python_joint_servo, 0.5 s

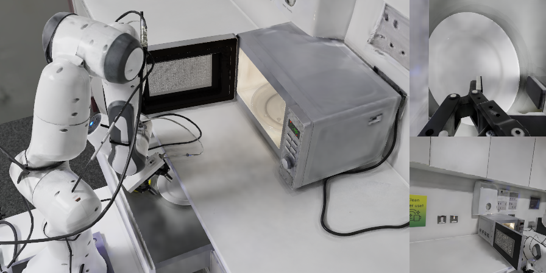R joints 22 19 17 -152 -112 149 54, 314 216 -149, 50 -13 -86, -87 -8 -49, 58. Camera 1 -807 1080, 30 66 -69, 91 -41 0
arm.servo_j([0.386, 0.330, 0.304, -2.660, -1.946, 2.599, 0.946])
arm.gripper.move(0.058)

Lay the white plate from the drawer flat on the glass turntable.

arm.servo_j([0.382, 0.400, 0.298, -2.623, -1.985, 2.580, 0.976])
